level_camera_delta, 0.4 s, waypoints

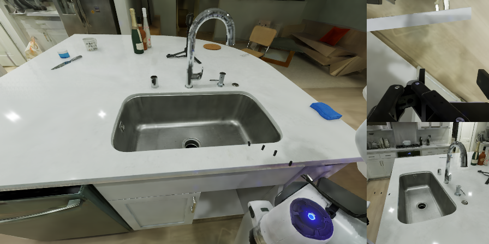R 244 657 68, -2 100 -3, -67 -4 -74, 71. Camera 1277, 2 69 73, 100 -3 0

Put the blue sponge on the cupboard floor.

R543332575508510502517
